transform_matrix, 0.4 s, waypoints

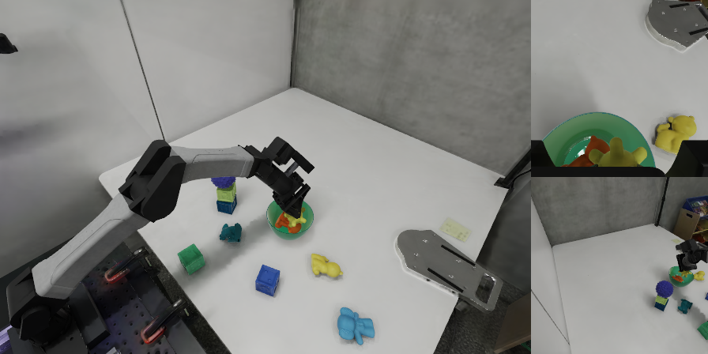R 599 -126 110, 48 -49 -73, -45 -85 27, 39. Camera 168 -418 741, 52 50 -69, 70 -71 1
matrix: 0.750 -0.455 0.480 0.599 -0.204 -0.850 -0.486 -0.126 0.629 0.267 -0.730 0.110; gripper: 0.039

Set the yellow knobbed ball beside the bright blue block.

matrix: 0.751 -0.446 0.487 0.579 -0.190 -0.852 -0.488 -0.129 0.632 0.274 -0.725 0.191; gripper: 0.034
